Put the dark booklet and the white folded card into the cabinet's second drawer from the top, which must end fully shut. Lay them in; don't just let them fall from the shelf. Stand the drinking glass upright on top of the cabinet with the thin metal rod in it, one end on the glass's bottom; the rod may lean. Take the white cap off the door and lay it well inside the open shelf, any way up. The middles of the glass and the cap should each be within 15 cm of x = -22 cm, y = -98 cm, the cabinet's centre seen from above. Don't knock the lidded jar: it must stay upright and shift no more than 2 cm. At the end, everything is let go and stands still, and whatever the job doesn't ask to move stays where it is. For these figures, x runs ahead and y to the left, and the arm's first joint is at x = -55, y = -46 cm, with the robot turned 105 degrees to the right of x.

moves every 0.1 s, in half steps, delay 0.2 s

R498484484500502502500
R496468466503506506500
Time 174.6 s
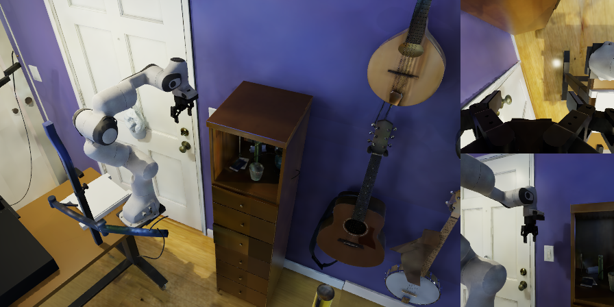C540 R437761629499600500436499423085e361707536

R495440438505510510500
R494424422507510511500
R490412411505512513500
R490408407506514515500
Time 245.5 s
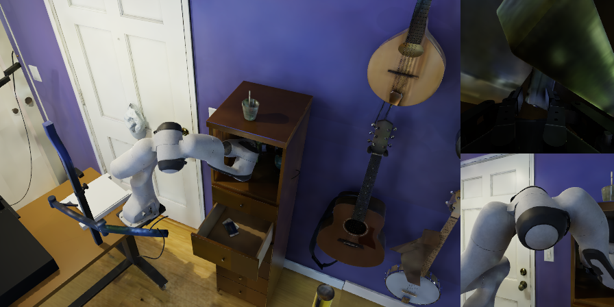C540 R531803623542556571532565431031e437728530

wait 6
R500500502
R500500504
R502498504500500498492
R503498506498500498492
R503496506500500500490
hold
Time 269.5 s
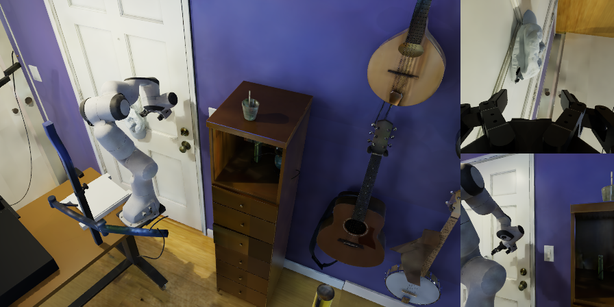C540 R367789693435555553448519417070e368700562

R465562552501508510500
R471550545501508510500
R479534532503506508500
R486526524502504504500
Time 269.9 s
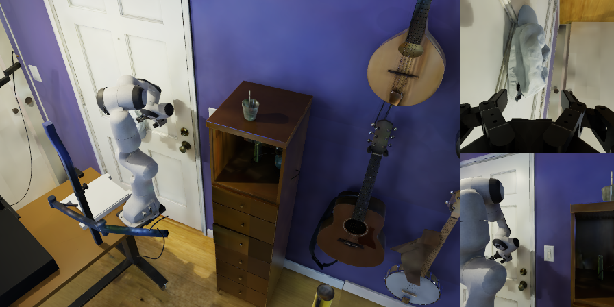C540 R358806704434549557441513420070e381700581

R494508515
R497496508
R500494504
R502496502
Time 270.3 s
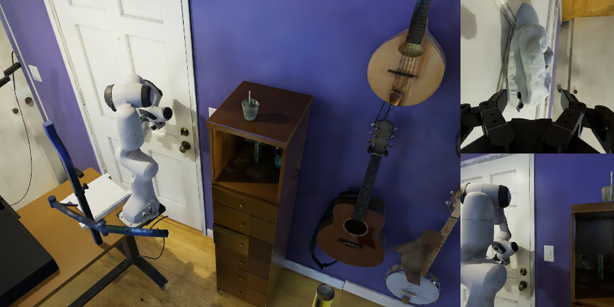C540 R355811707434547559439512422070e386701588

R502496502
R502496502
hold
hold
hold
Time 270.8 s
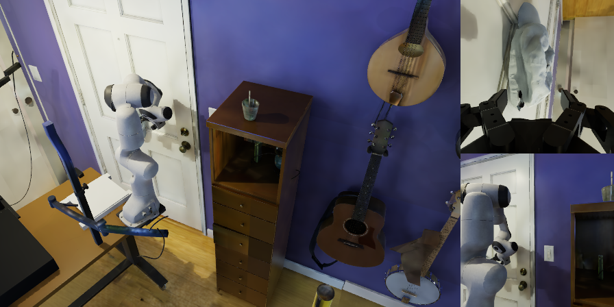C540 R355810708434547559439512422070e386701588

hold
R485508510
R470516517
R459526529498500498500
R461530532
R467526534
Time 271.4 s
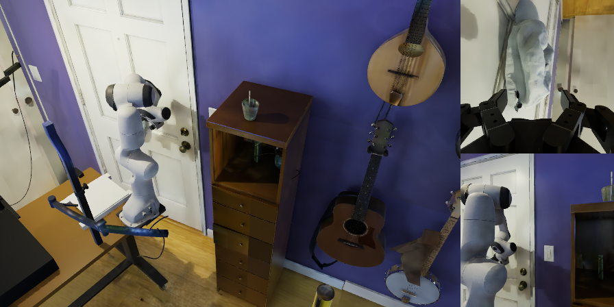C540 R351812710434546559439512422070e387702591

R469526532
R477522525
R480518520
R491510511500500498460
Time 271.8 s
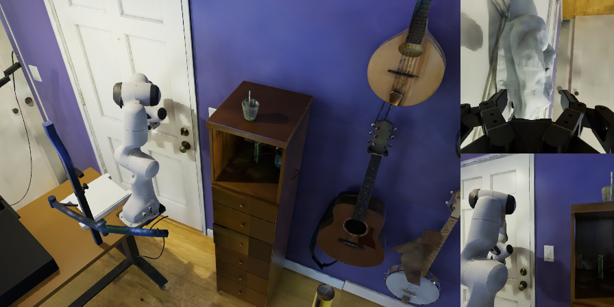C540 R345817716434547558439512422070e391706599

R496506504500500498460
R502502502500500498460
R500502500500500498460
R500502500500500500460
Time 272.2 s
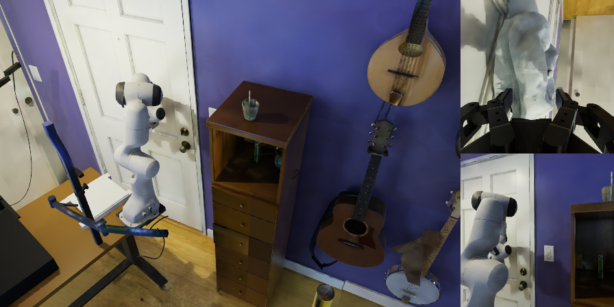C540 R343818718434547559439512422052e393707603

R500502500500500500462
R500502500500500500466
R500502500500500500466
R500490498500500500466
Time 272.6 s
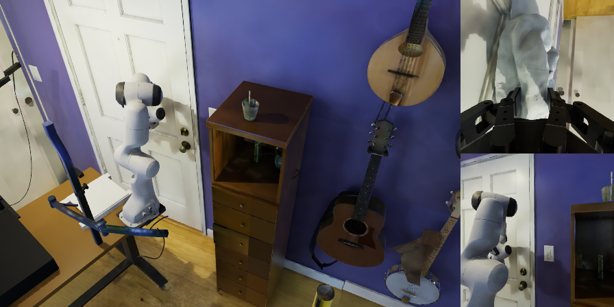C540 R343818718434547559439513422035e392707602

R498478496
R495466487
R489462477
R483462458
R482460450
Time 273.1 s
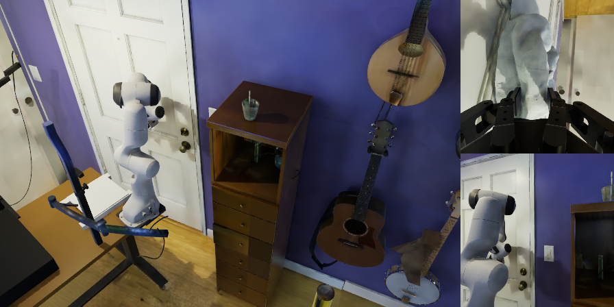C540 R342813716435548559439513422035e388705597

R502446443502494504490
R520438443507488505490
R549422436509482511490
R558412427511480513490
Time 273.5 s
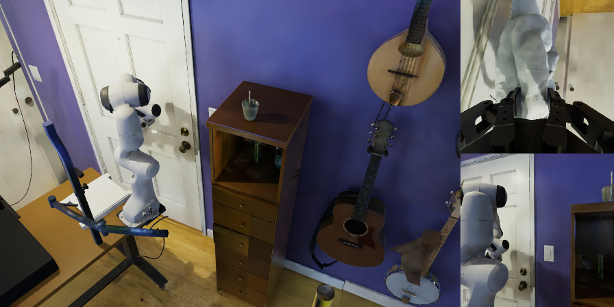C540 R341803705431545557442514420035e379700582

R562404419511478511490
R562404419511480509490
R560406419509482507490
R562406419509486507490
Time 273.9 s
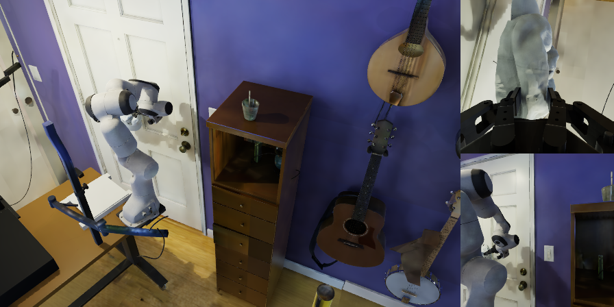C540 R352786693422536551452517414035e371700565

R561408417508488503490
R559408415508490501490
R559408415506494501490
R559408415506494501490
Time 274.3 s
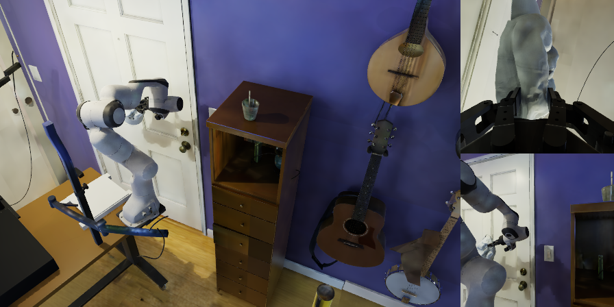C540 R366764675416529545460523411035e362703549

R557412413506496499490
R559412415506496497490
R559410415506498497490
R559410417506496497490
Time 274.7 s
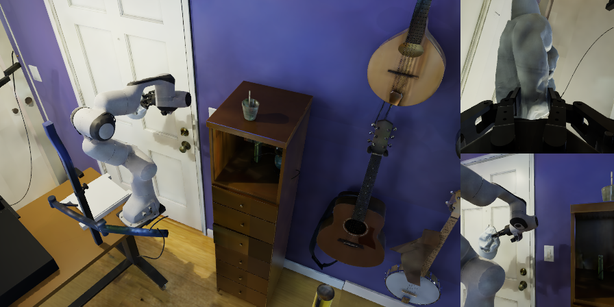C540 R378745658415526545462529412035e357707540

R561412417506498497490
R559412417506498497490
R559414411506500499490
R556418407504500500490e516502480
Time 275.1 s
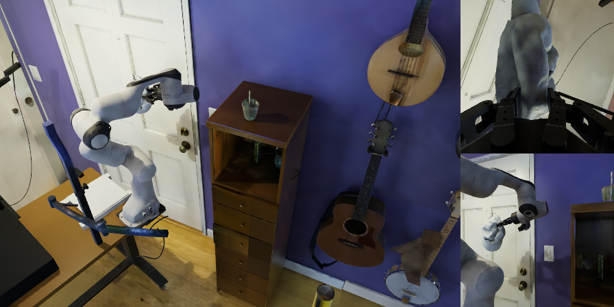C540 R391726641415525545464534413035e356709536

R558426401504502502490e516504480
R557430399504504502490
R557438395502508502490
R557442393502510502490
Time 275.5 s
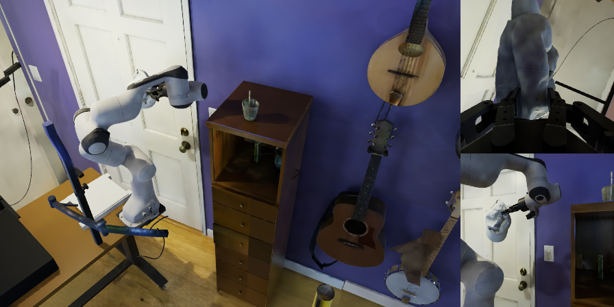C540 R401712624415523548462538415035e358710533

R554448387502512504490
R554454385501512506490
R552462384501514506490
R550466384501516506490
